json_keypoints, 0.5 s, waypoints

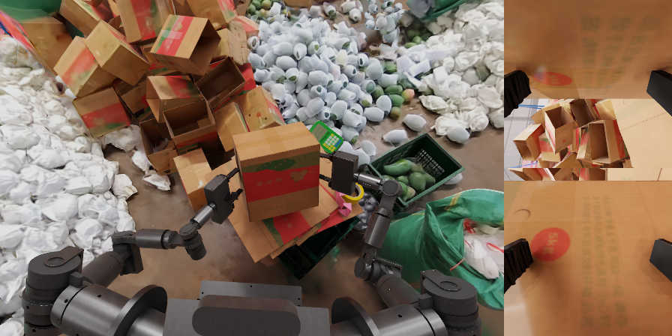R 597 -240 972, 48 80 -35, -43 -14 -89, 96. L 500 75 974, 82 -47 -32, -43 -14 -89, 96. Camera -32 -8 2031, 49 2 -87, 6 -100 1
{"right": {"points": [540.0, -336.8, 1015.0, 622.2, -232.3, 1024.3, 572.7, -248.5, 920.6]}, "left": {"points": [401.3, 131.3, 1012.3, 474.8, 66.3, 922.1, 524.7, 82.7, 1025.5]}}

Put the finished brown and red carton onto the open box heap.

{"right": {"points": [540.2, -337.3, 1021.2, 624.4, -234.1, 1025.5, 570.0, -250.5, 924.6]}, "left": {"points": [407.4, 131.3, 1017.2, 475.4, 63.5, 924.7, 530.5, 80.8, 1025.3]}}
